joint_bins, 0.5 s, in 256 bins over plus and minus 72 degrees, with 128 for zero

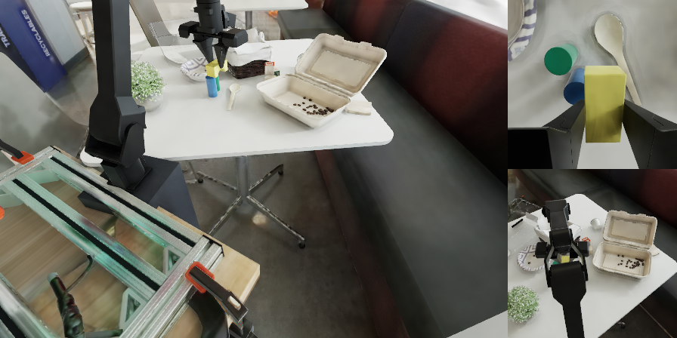R joints -4 115 98 -73 0 9, 382 -28 104, 0 0 -100, -23 -97 0, 25. Camera -251 -346 376, 67 23 -70, 30 -95 -2

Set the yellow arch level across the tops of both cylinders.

134 131 131 127 128 96 0
